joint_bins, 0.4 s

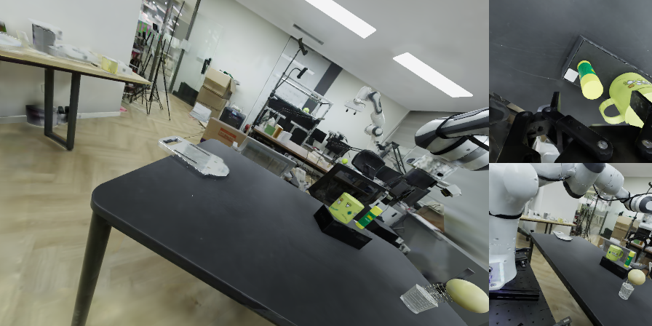R joints 20 61 -51 -58 48 103 -64, 775 -84 218, 3 3 -100, -64 76 1, 84. Camera 120 479 306, 93 2 -36, 20 -85 48

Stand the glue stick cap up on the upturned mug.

128 129 126 129 130 127 128 255
